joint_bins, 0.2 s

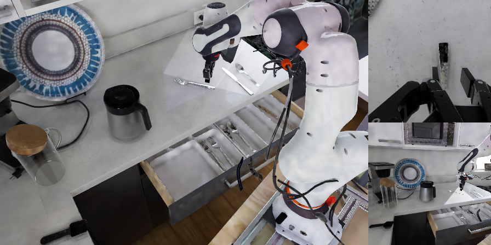R joints -32 31 11 -104 -6 135 -45, 606 -244 60, 1 1 -100, -44 90 1, 35. Camera -39 558 936, 46 -46 -76, -71 -71 0

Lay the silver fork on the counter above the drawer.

129 129 129 130 127 127 126 101
